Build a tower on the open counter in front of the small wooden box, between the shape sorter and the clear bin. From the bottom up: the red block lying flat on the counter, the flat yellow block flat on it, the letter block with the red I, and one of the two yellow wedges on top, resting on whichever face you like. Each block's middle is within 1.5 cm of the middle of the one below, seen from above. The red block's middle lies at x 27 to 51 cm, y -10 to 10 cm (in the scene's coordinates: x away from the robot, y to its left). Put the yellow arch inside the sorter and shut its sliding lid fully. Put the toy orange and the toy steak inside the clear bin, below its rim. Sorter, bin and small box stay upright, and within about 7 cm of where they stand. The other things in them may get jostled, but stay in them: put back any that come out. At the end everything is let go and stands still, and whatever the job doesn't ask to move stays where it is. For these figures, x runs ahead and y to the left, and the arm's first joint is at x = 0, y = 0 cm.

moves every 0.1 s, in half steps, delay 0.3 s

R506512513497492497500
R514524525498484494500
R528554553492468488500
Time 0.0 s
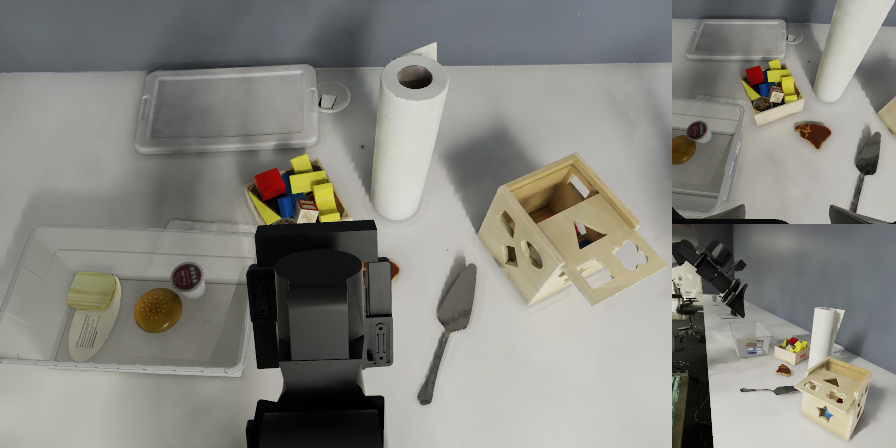C559 R494631299497567575600499504073

R539588575484452482500
R547624592476436476500
R548638599475426474500
R547630602480418475500
R547614605486416475500
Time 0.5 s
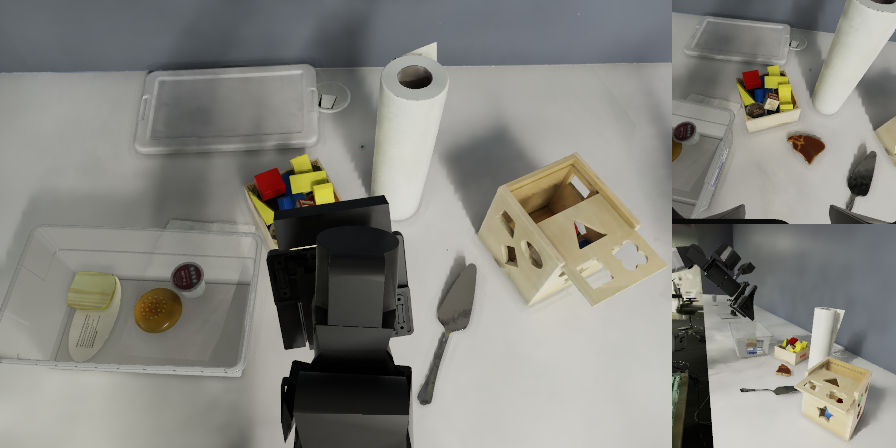C559 R500636308493567574598493516073

R543602598490418477500
R541598592493424480500
R530596570491440487500
R519596552490454495500
R507578529490470501500
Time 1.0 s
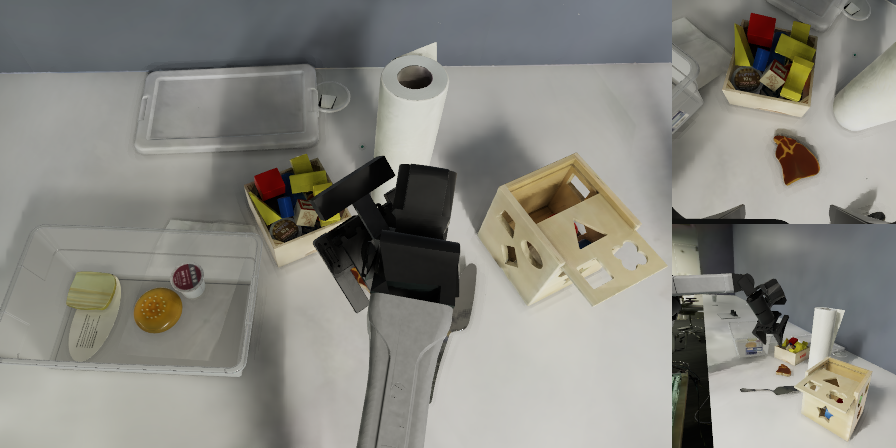C559 R511661328475581553580487558073

R502560517493482504500
R500538506494490502500
R500524503496494504500
R501522501496496504500
R500524500494496502500
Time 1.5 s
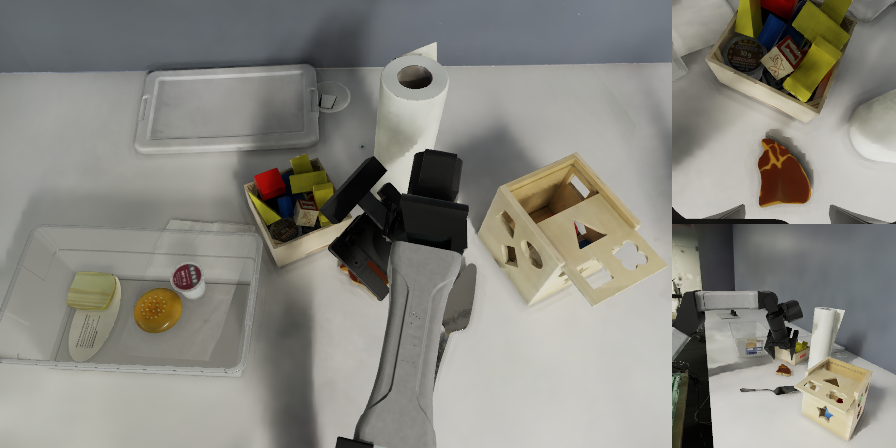C559 R514675337467584542565488575073

R500530497493498504500
R500530497493498504500
R500526497493498504500
R502518496
R501508499
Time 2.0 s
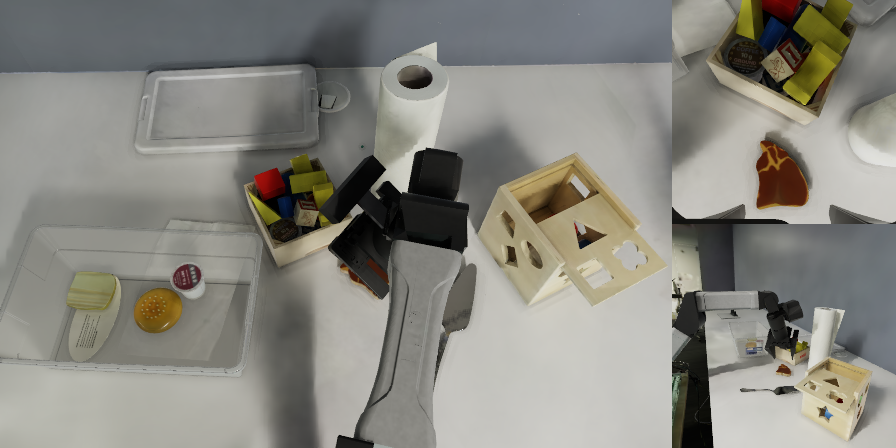C559 R514675338466584542564487576073

hold
R499492501
R500494500
R500494500
R500496500
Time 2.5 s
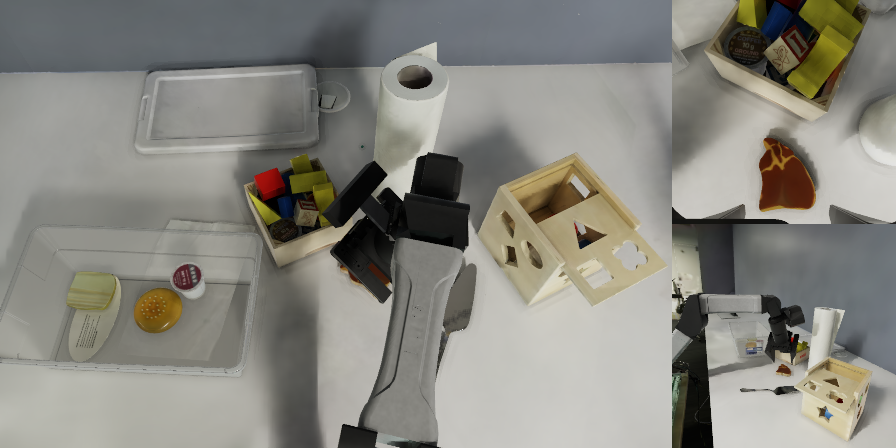C559 R514678337464585539563491577073

R500496500
R500496500
R500496500
R500496500
R500496500
R497512505500500503500
R496528511497498505500
R493540514495498507500
R495552515493498507500
R496546511493498507500
R498532510496498504500
R500516506
R500510503
R497524505497498503500
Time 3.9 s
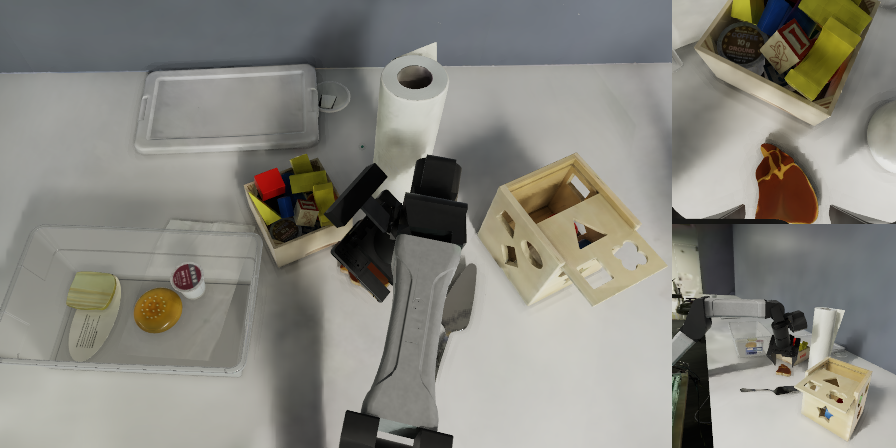C559 R513683339461584537563495578073

R495538507494498505500
R495544507493498507500
R495544507493498507500
R497530505
R498516504
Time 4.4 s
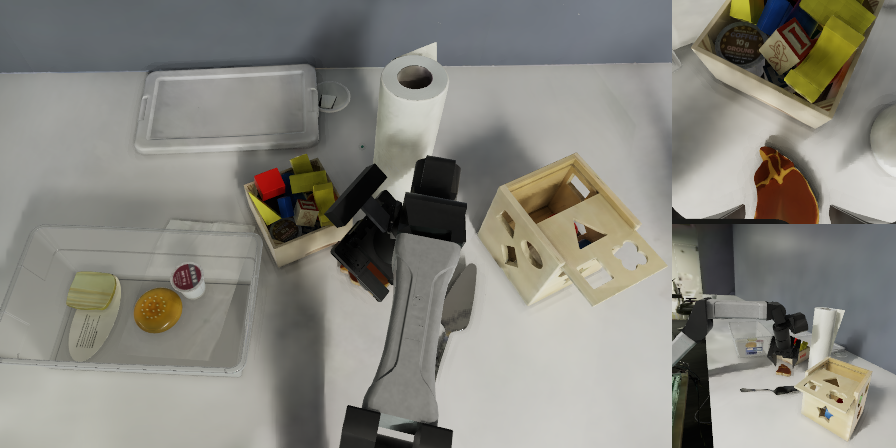C559 R513685340459584536562496578073

R500508503
R500508503
R501510501
R501512501
R500512500497500500495
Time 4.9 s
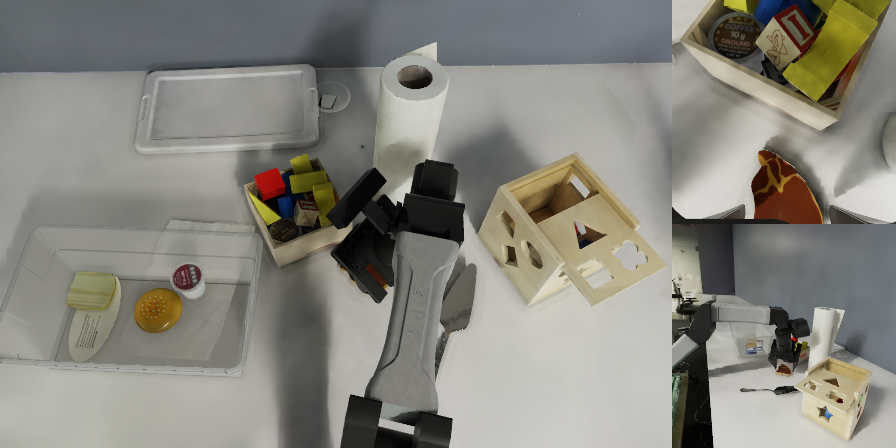C559 R512689340458584534562499579073

R501510499497500500495
R501504499500500500490
R500500500500500500490
R501500499500500500490
R500500500500500500490
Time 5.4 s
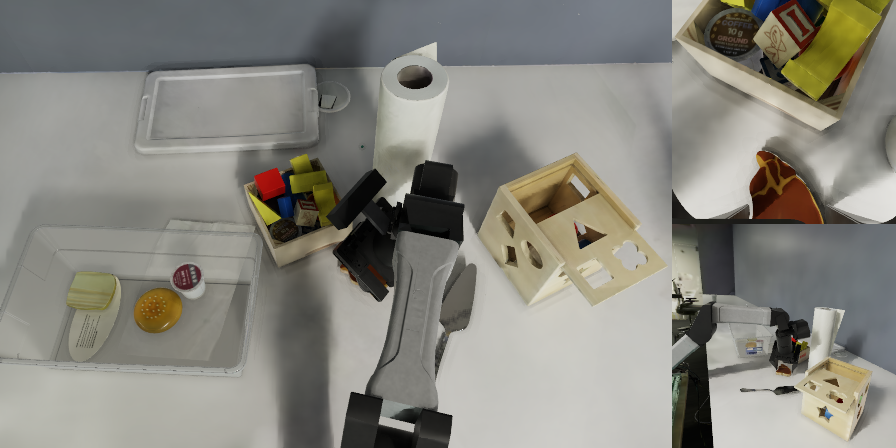C559 R512690340457584533561500579066

R500500500500500500495
R500500500500500500490
R500500500500500500495
R500500500500500500495
R500500500500500500495
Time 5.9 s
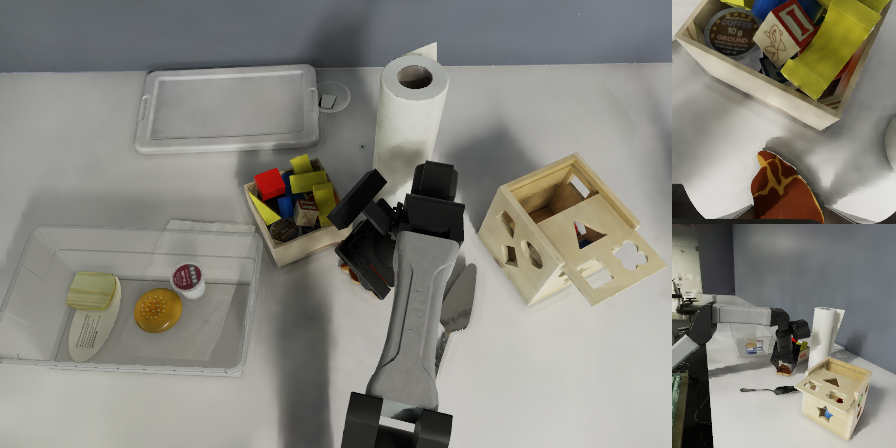C559 R512690340457584533561500579058

R500500500500500500505
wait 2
R500468500509500498500
R500436503516500497500
R500410500520500496500
R497386497526500493500
R481366493529498493500
R463358485529494493500
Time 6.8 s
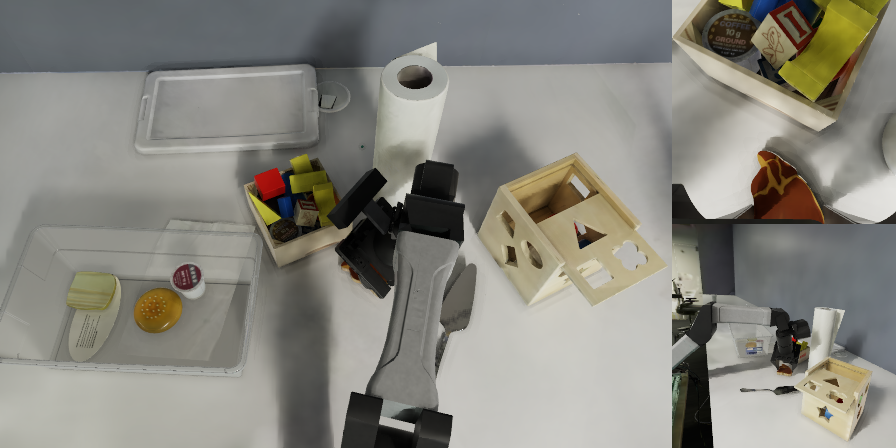C559 R513689341457584535561499579058

R438360472523508501500
R416364459514522509500
R387368445503542521500
R378372437497556530500
R362402440494560532500
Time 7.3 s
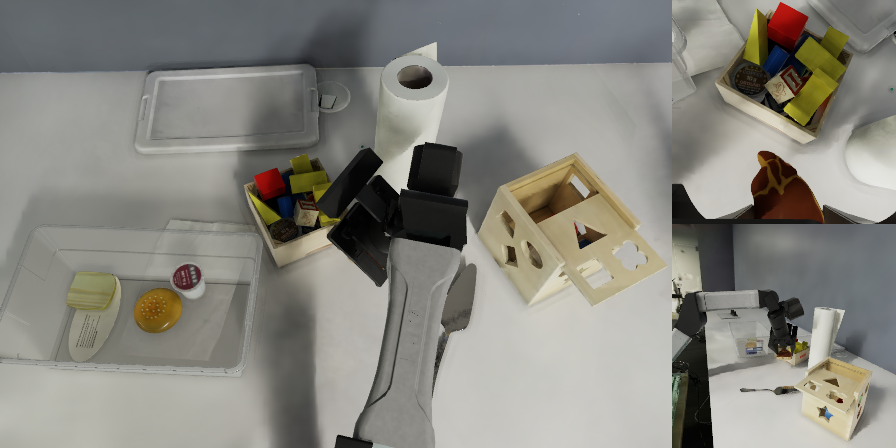C559 R509669340460579547562486577058

R353430445494560532500
R344464451491556529500
R343484455490554528500
R348494461490554525500
R352494465493556522500
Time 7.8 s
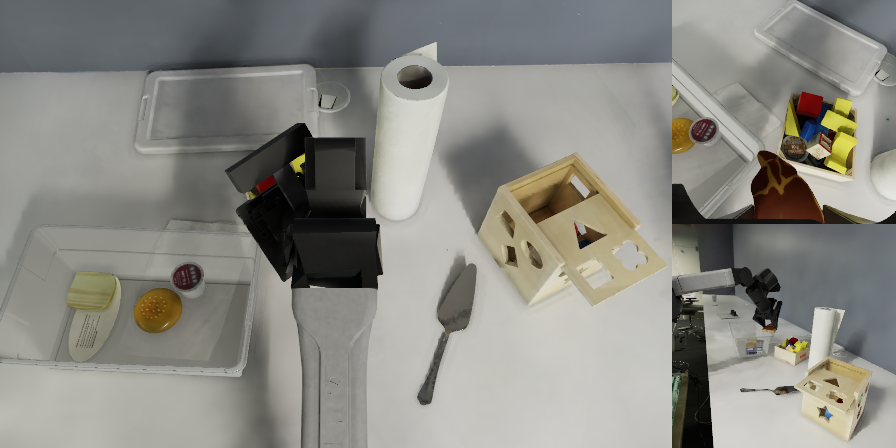C559 R485649333461570560579492561058

R360486466497556521500
R364482470500556521500
R395518478494552511500
R417552493490546504500
R459598502481536493500
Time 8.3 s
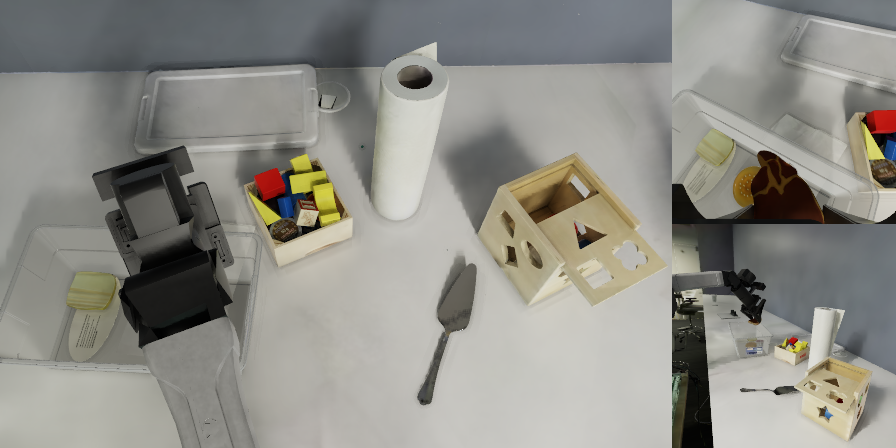C559 R448648327466568565591505542058

R488622505477526486500
R505614503477518483500
R509606498478512484500
R507598493478508484500
R505594490480506486500
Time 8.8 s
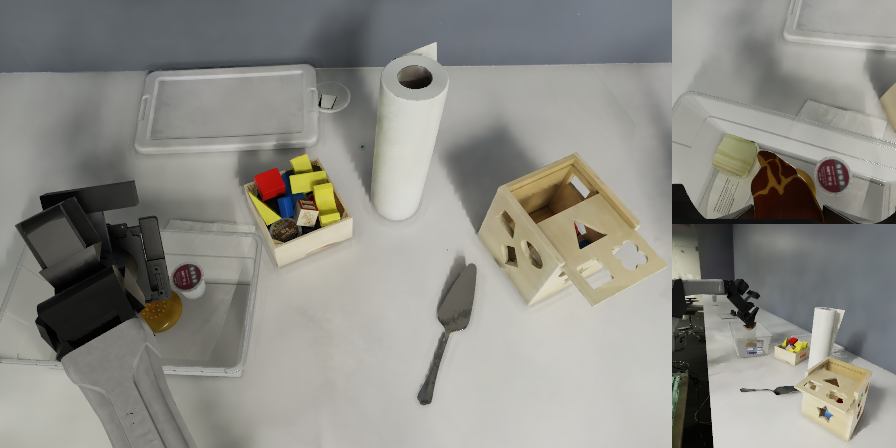C559 R430662324480574564597507522058

R505578490484506488500
R506564489486506491500
R506540489491504492500
R505526490495504494500
R505518490496504496500
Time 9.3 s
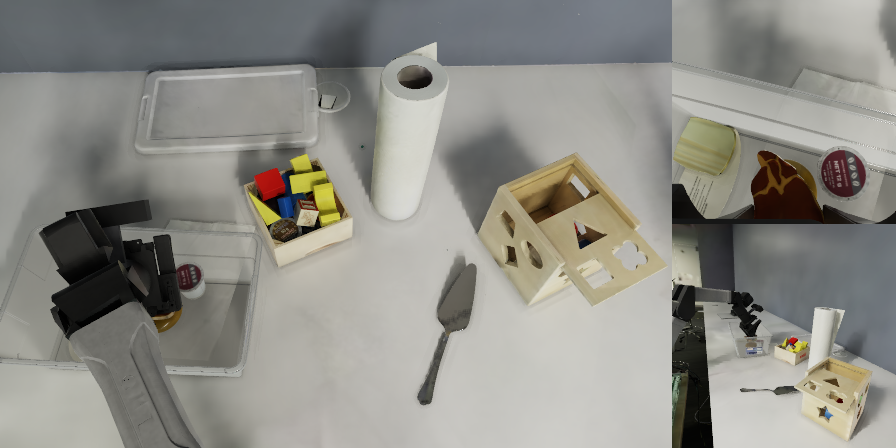C559 R430677325487582555598502520058

R505516490496504496500
R505516490496504496500
R505516490496504496500
R505516490496504496500
R505512493
R502508496
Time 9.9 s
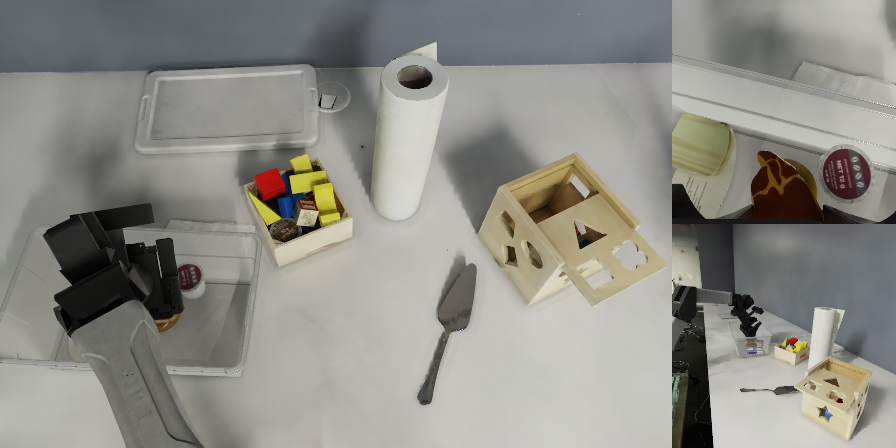C559 R430681325488584554598501519058

R500504497
hold
hold
hold
hold
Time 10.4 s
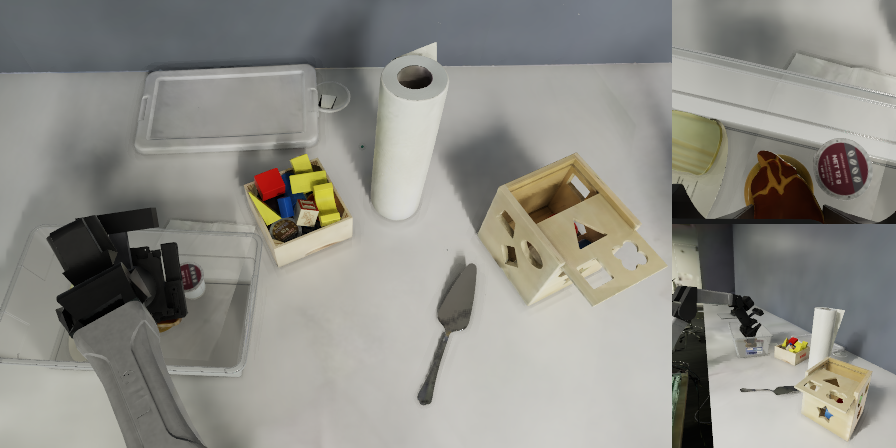C559 R432683324491585552599500517058

R497498500501498501516
R497500500500498500516
R497498500501498501510
R496494501
R496496501
R496494501
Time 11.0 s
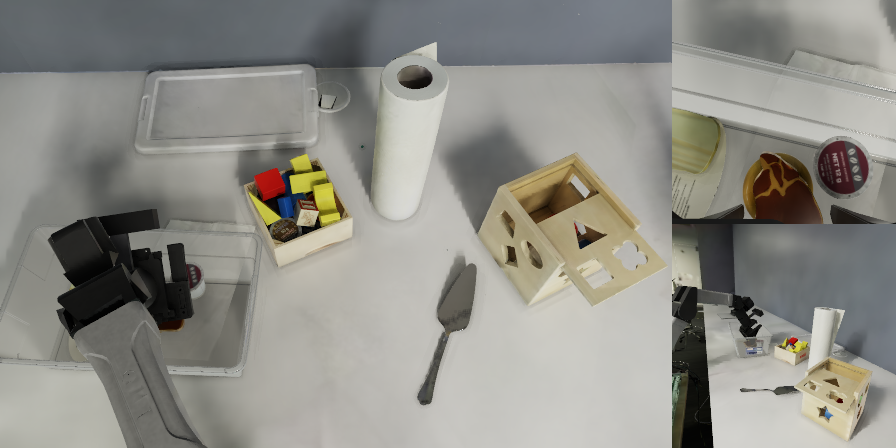C559 R432683323492585552599499517075

R497494500
R497494500
R500464500507500505500
R501432499512500508500
R501392499522500513500
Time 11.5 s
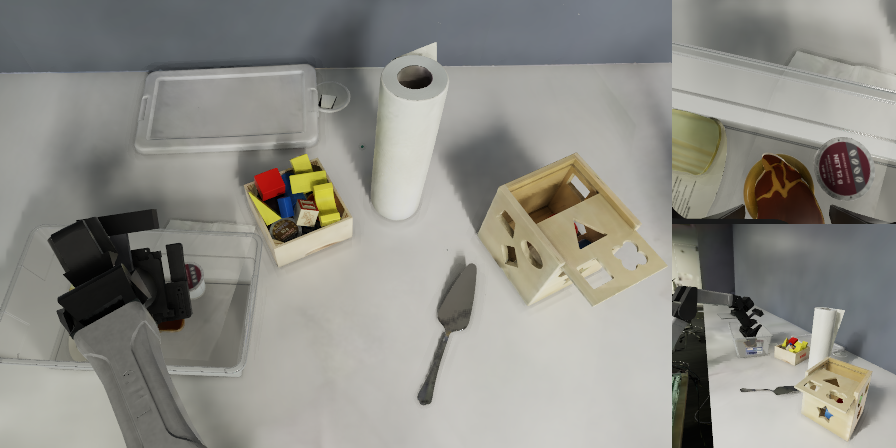C559 R432683324492585552599500517074

R504352499530500519500
R519338515533498519500
R533344532531496518500
R564370561529490512500
R601392581525488504500
R622416595527484500500
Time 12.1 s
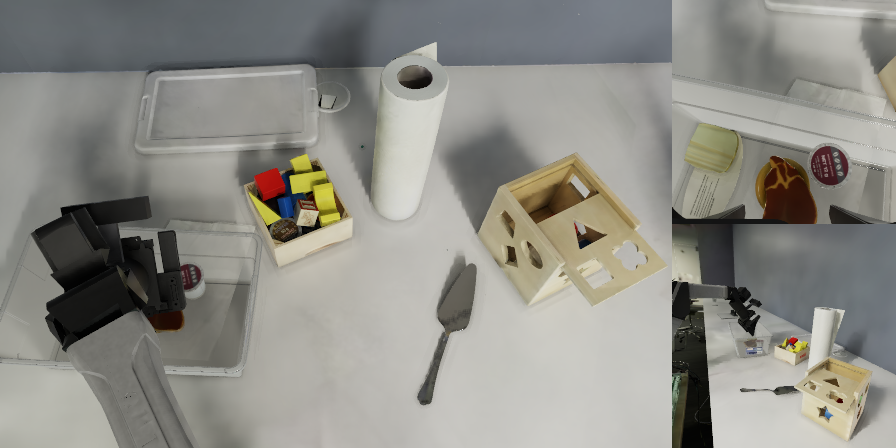C559 R432668324486578561598504518074

R621432604528480499500
R608474605530474498495
R599500610533472498495
R591530601527472497490
R587560589519472494490
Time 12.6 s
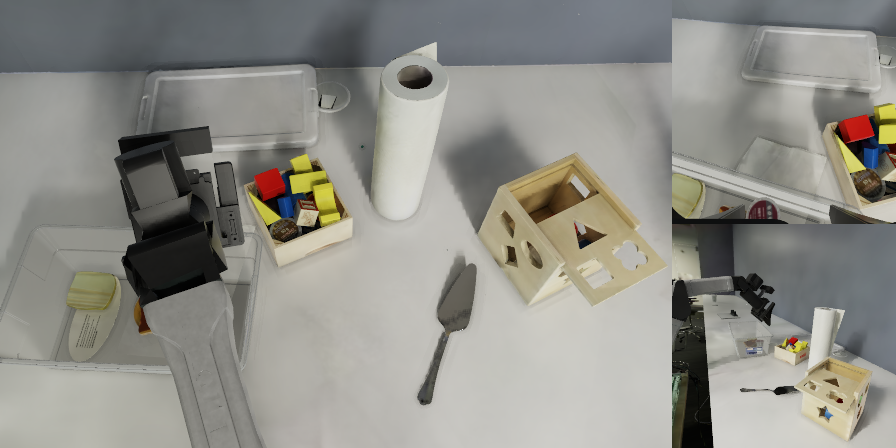C559 R451652340481566572598505521074

R553580576507474496490
R526586563499474499500
R500568543496478501500
R488536532500484503500
R492494521505490503500
